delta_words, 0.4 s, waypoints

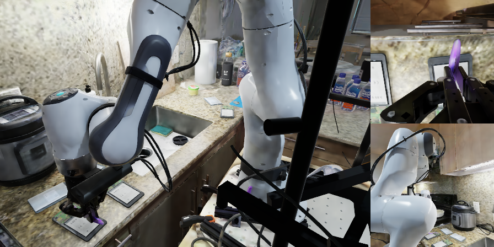R -247 520 457, 0 100 0, -59 0 -81, 12. Camera 577, 0 47 88, 100 0 0

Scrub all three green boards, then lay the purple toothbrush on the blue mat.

R left 5 down 11 away 1 ccw 19 tipleft 1 close 12
